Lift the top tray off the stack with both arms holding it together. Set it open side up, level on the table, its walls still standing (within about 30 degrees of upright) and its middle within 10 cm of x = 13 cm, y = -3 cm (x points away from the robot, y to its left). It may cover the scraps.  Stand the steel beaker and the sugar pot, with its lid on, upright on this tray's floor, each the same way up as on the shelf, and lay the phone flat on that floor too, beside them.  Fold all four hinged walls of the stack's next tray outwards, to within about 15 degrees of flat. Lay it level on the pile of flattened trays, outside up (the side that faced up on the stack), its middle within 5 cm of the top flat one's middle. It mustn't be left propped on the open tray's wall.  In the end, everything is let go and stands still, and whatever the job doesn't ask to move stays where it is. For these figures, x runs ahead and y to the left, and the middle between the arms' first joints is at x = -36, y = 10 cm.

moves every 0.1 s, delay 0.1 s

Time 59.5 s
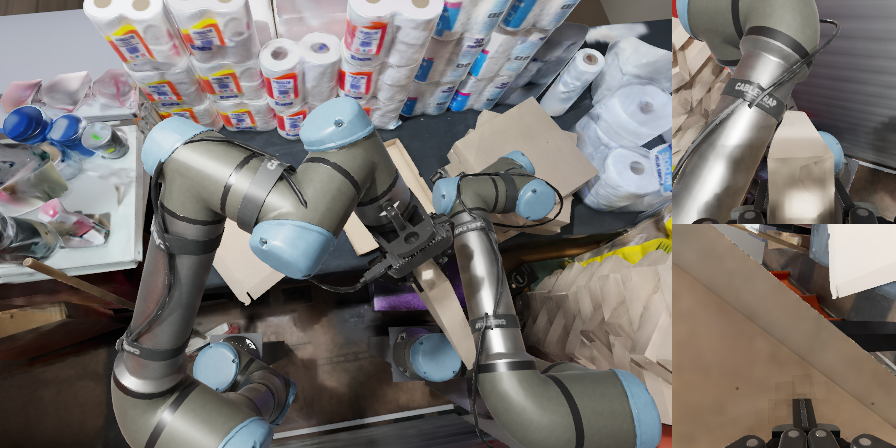C573 R542716305420542457533591527000 L541647272551574457418526448040

R507497486 L495502510
R507498486 L495503510
R508498485 L495503511
R508498485 L494503511
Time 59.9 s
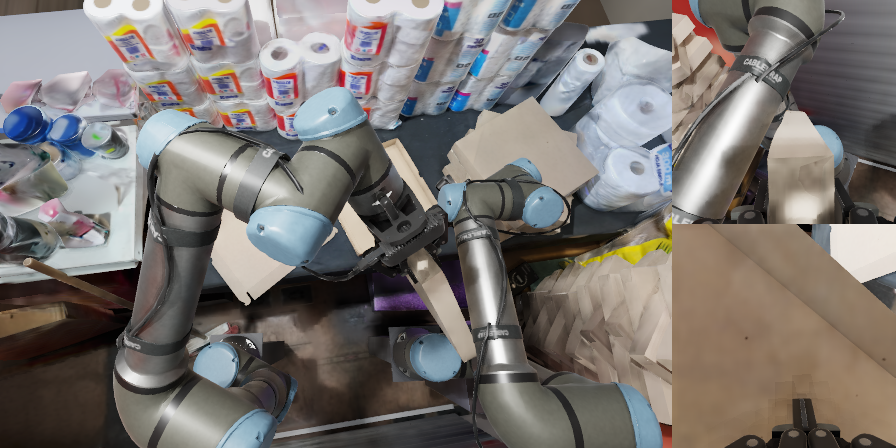C573 R545716300420542457533591527000 L539648276551574457418526448040

R508497485 L494503511
R508497485 L494503511
R507498486 L495503510
R508498486 L495502510
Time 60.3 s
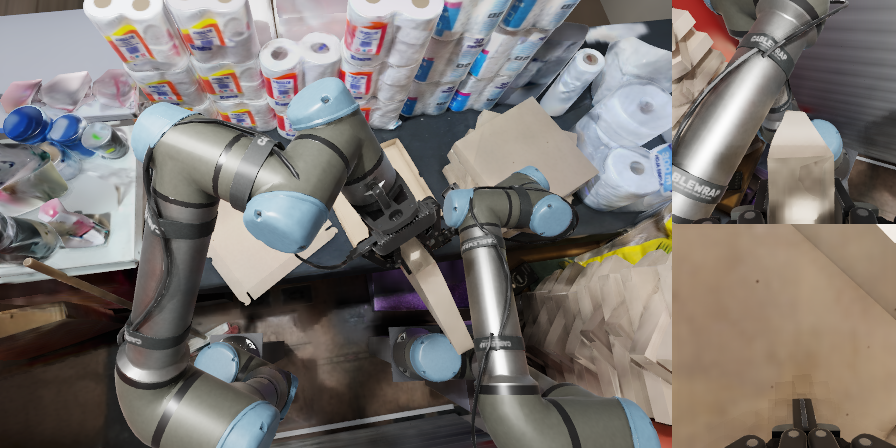C573 R548715295420542457533591527000 L537648279551574457418526448040

R508498486 L495502510
R508497485 L495503511
R507498485 L495503511
R508498485 L495503511
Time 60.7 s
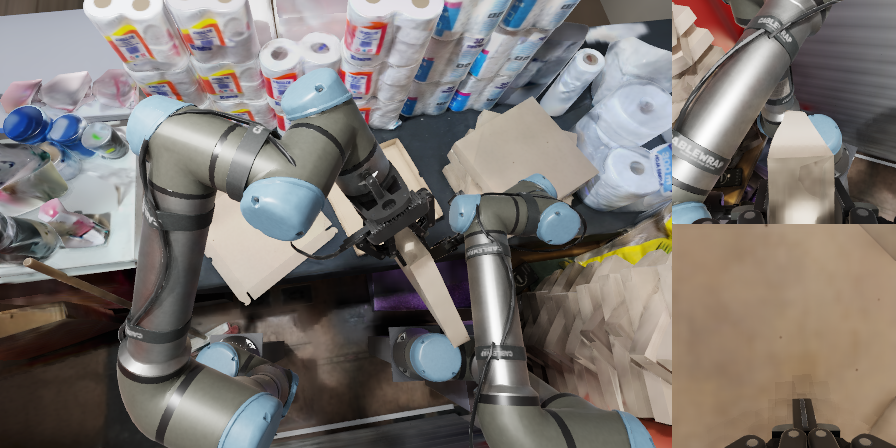C573 R550714290420542457533591527000 L535649283551574457418526448040

R508498485 L494503511
R507497486 L495503510
R507497486 L495503510
R507498486 L495502510
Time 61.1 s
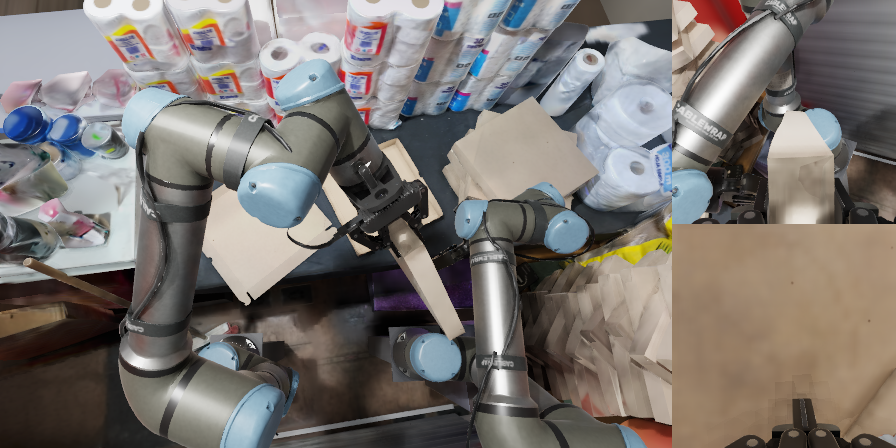C573 R553713285420542457533591527000 L533650287551574457418526448040

R508498485 L494503511
R508498485 L494503511
R508497485 L495503511
R508498485 L495502511
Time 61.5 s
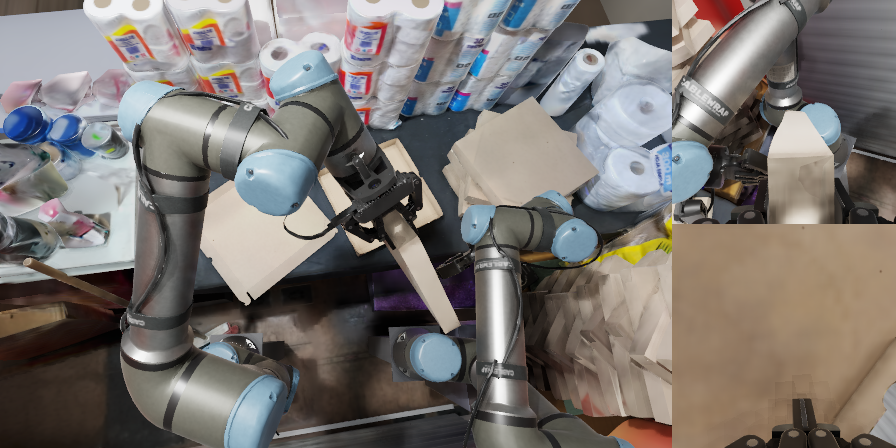C573 R556712279420542457533591527000 L531650290551574457418526448040

R507498486 L495502510
R507503489 L495499509
R506508490 L495495507
R505510493 L496494506
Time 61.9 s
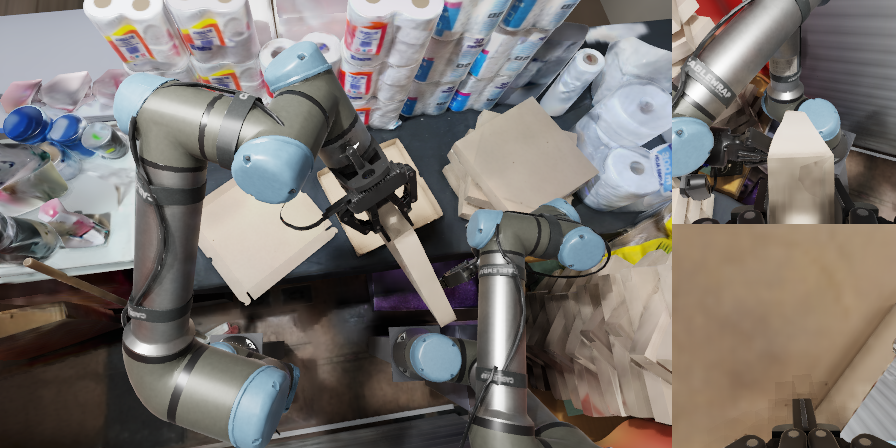C573 R558712275420542457533591527000 L529650293551574457418526448040

R505511493 L496494506
R504511492 L497494507
R503508493 L498495505
R498506494 L501497505
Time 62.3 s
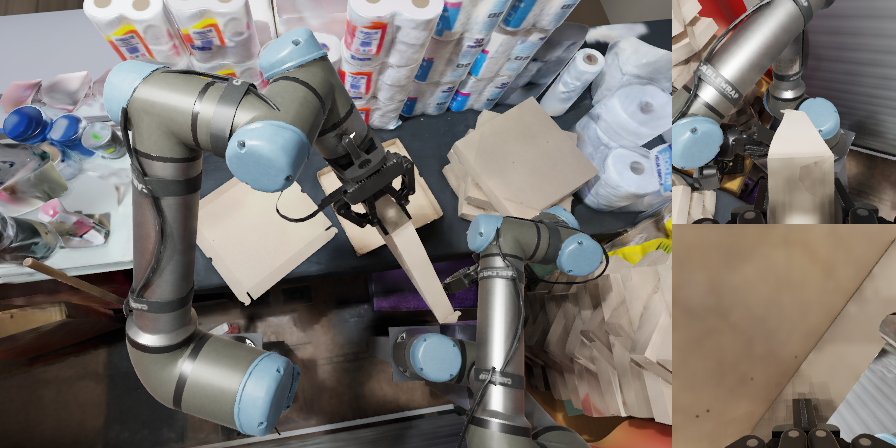C573 R560716272420542457533591526000 L528647295551574457418526448040

R495505494 L504497505
R491506492 L507497507
R490505492 L508498506
R492503495 L506499504
